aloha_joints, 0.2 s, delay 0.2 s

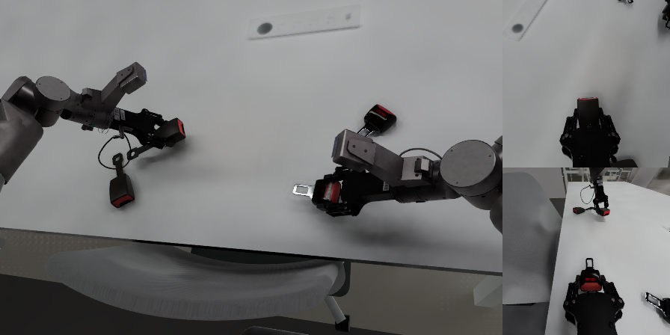R joints 47 51 -73 -79 39 -3 48, 434 -88 49, 10 84 -54, 99 -12 0, 50. L joints -66 44 76 -48 -27 14 -63, 574 299 47, 22 -48 -85, -91 -41 0, 50. Camera 157 -194 689, 43 35 -83, 17 -94 -31
[-1.146, 0.766, 1.320, -0.837, -0.467, 0.247, -1.097, 0.71, 0.817, 0.882, -1.273, -1.384, 0.684, -0.051, 0.833, 0.72]

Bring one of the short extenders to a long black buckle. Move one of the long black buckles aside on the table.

[-1.140, 0.760, 1.319, -0.813, -0.469, 0.226, -1.096, 0.40, 0.817, 0.882, -1.273, -1.384, 0.684, -0.051, 0.833, 0.40]
